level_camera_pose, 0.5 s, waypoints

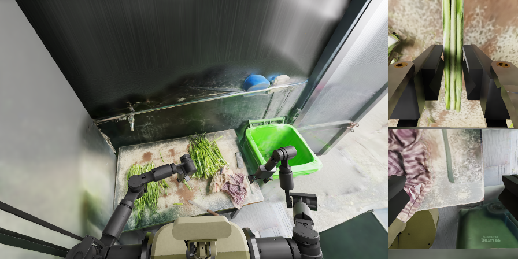R 424 1122 483, -2 100 0, 100 2 3, 78. L -64 1192 529, -6 100 7, -80 -1 -60, 18. Camera 1245, 1 77 64, 100 -1 0
R606781371498600500600502503078 L484798382494600507420499440018

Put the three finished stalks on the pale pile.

L484795382494600507420500440019
